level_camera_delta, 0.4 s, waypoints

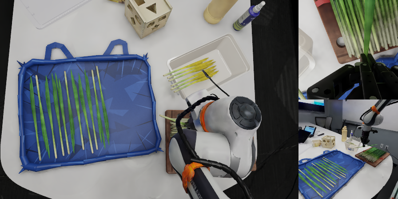R 252 705 35, 1 100 -2, -32 -2 -95, 6. Camera 853, 15 97 17, 99 -15 0

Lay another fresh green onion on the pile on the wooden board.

R577541446502462502494
